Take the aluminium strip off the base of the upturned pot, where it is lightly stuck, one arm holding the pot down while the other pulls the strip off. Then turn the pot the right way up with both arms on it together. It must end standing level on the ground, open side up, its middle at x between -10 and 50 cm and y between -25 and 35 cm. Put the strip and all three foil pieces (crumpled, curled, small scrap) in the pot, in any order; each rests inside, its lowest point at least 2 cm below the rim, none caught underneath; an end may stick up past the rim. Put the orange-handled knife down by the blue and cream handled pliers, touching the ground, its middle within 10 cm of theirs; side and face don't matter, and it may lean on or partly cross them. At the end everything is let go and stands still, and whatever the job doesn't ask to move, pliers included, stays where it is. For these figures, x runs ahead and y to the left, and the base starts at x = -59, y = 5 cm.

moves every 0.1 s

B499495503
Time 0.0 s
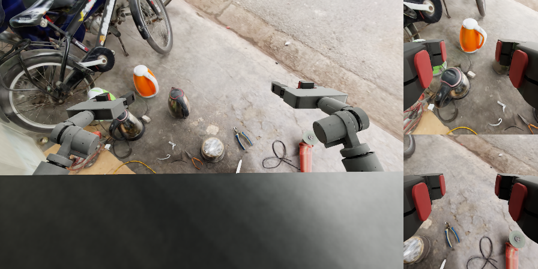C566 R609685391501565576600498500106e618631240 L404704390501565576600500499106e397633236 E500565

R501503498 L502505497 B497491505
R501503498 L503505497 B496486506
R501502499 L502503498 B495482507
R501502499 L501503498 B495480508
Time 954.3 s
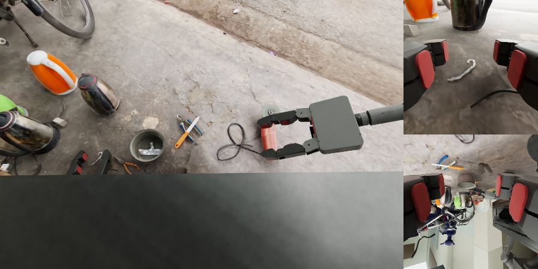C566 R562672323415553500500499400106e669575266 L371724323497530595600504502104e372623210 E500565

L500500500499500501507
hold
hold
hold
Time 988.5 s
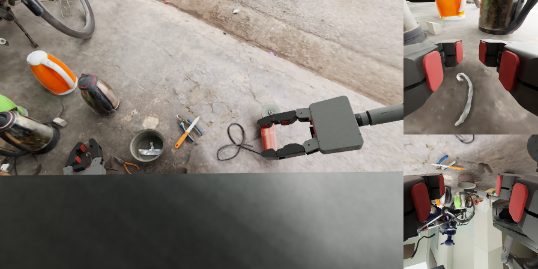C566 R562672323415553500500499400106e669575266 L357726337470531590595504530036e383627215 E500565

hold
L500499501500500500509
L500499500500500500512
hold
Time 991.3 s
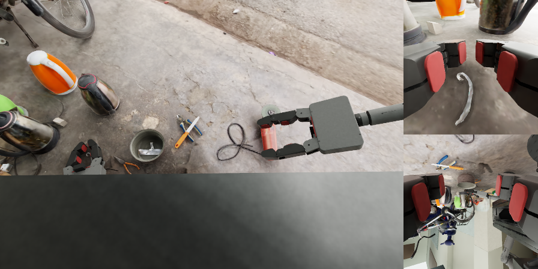C566 R562672323415553500500499400106e669575266 L357727337470531590595504530034e383627215 E500565

L500499500500500500512
L501500494500500501525
L504499489500500500540
L505498487500500500508
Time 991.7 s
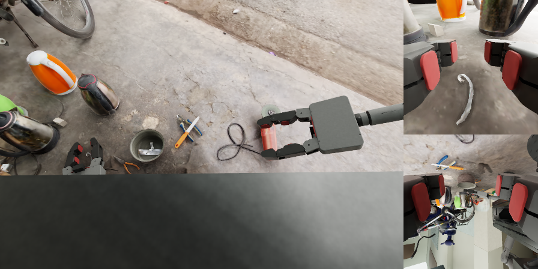C566 R562672323415553500500499400106e669575266 L357725336470530590595504531065e383627214 E500565

L504499485500500500506
L504499486
L504499491500500500514
L503500492
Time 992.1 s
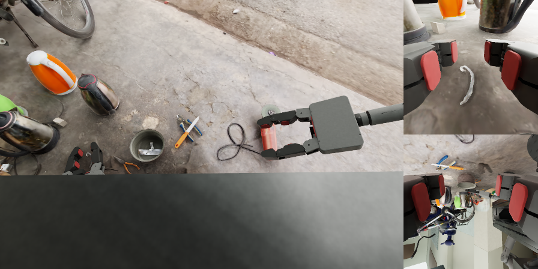C566 R562672323415553500500499400106e669575266 L359725331470530590595505531055e383626211 E500565

L503500491
L503500490500500500519
L503500491
L503500493500500500508
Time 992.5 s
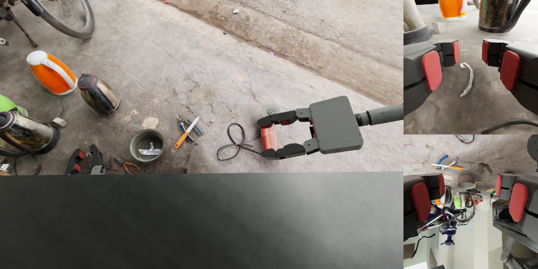C566 R562672323415553500500499400106e669575266 L360725328469530590595505531062e384626209 E500565

L503500493500500500513
L502500493
L502500494500500500513
L502500495
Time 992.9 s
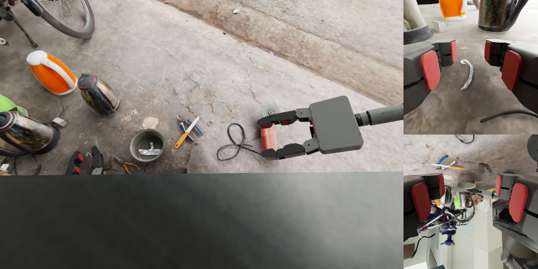C566 R562672323415553500500499400106e669575266 L361725325469530590595505530055e385626208 E500565

L502500496
L501500497500500500516
L500501499
L500502499
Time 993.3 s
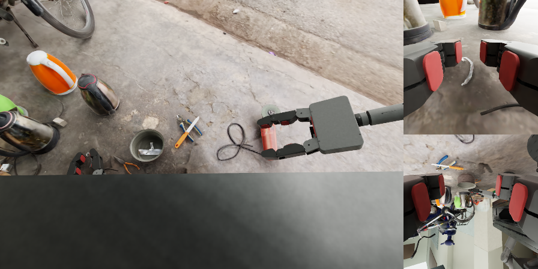C566 R562672323415553500500499400106e669575266 L361726323470531590595505530057e385626208 E500565

L501503500500500500519
L500502500
L500502500500500500506
L501502499500500500515
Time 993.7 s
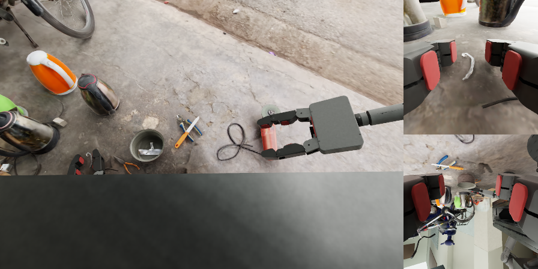C566 R562672323415553500500499400106e669575266 L361728322469531590595505530063e386627210 E500565

L501502500
L500502499501500499507
L500502499501500500509
L501502499
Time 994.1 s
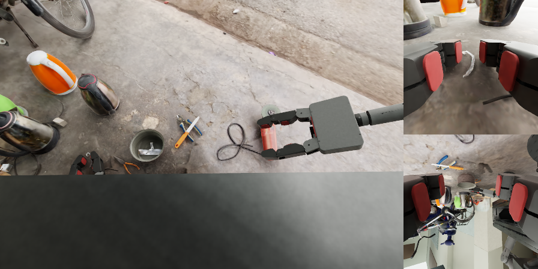C566 R562672323415553500500499400106e669575266 L361729321469530590595505531055e388628212 E500565

L501502499500500500516
L501502499e500500501
L502501500500500500507
L501501500
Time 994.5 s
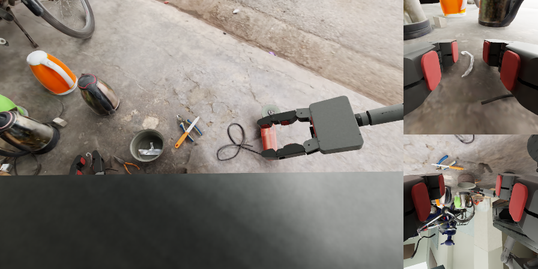C566 R562672323415553500500499400106e669575266 L362729321469529591595505531062e389628214 E500565

hold
hold
hold
L502501499499500499492
L503502498499500499492
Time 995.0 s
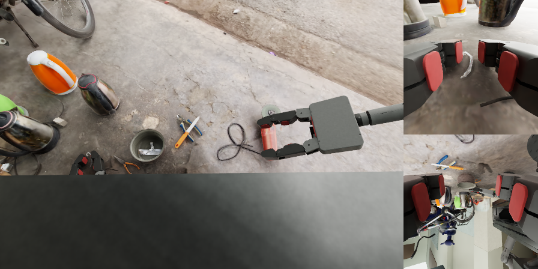C566 R562672323415553500500499400106e669575266 L362729323470530590595505530044e389628214 E500565

L501502498500500500511
L501500499500500500508
hold
hold
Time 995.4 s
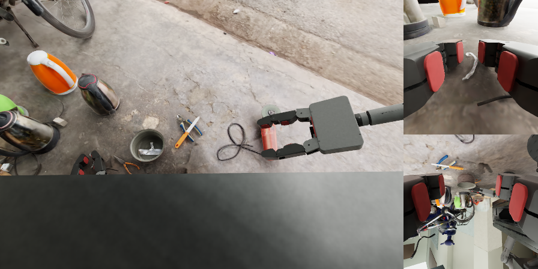C566 R562672323415553500500499400106e669575266 L363729323470530591595505530047e389628214 E500565

L500499500500500499513
hold
L500501499500500500508
hold
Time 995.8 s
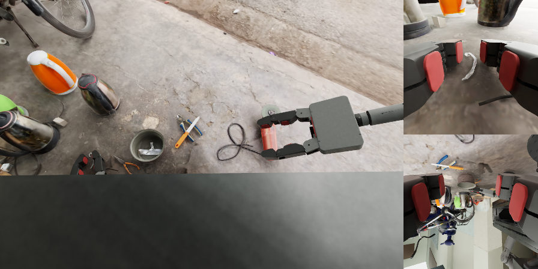C566 R562672323415553500500499400106e669575266 L362729322470530591595505530048e389628214 E500565

L500499501500500500505
hold
L500500500500500500505
hold
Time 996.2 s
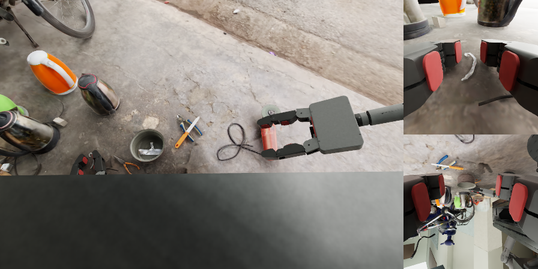C566 R562672323415553500500499400106e669575266 L362729322470530591595505530050e389628214 E500565

hold
hold
hold
L500500500500500499506
